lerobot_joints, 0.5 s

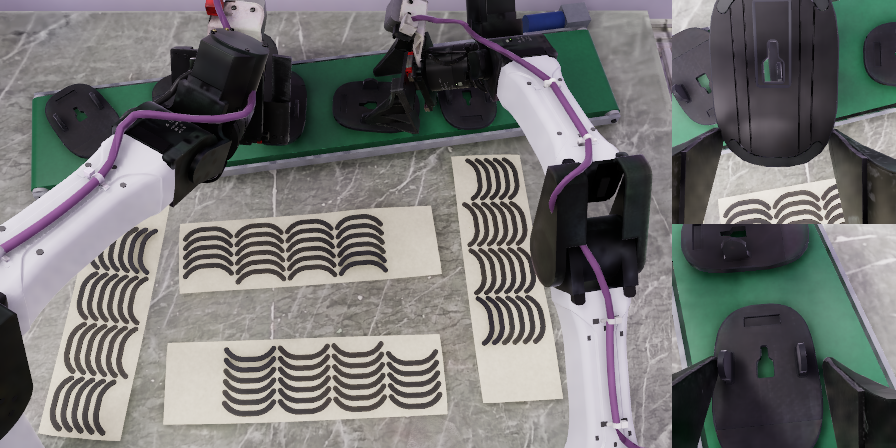R joints 10 151 130 -35 -62 -51, 550 -67 62, 11 91 -39, 99 -12 -1, 80. L joints -29 105 83 -20 -21 -16, 457 108 156, 78 -3 -62, -5 -100 -1, 79. Camera 2 -5 863, 39 -1 -92, 3 -100 2
{"right_j1.pos": 10.3, "right_j2.pos": 150.5, "right_j3.pos": 129.8, "right_j4.pos": -35.0, "right_j5.pos": -61.7, "right_j6.pos": -51.4, "right_grip.pos": 93, "left_j1.pos": -29.1, "left_j2.pos": 105.5, "left_j3.pos": 83.3, "left_j4.pos": -19.5, "left_j5.pos": -20.7, "left_j6.pos": -16.4, "left_grip.pos": 92}

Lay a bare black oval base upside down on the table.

{"right_j1.pos": 10.7, "right_j2.pos": 150.3, "right_j3.pos": 128.1, "right_j4.pos": -34.8, "right_j5.pos": -60.8, "right_j6.pos": -51.0, "right_grip.pos": 91, "left_j1.pos": -29.1, "left_j2.pos": 105.5, "left_j3.pos": 83.3, "left_j4.pos": -19.5, "left_j5.pos": -20.7, "left_j6.pos": -16.4, "left_grip.pos": 76}
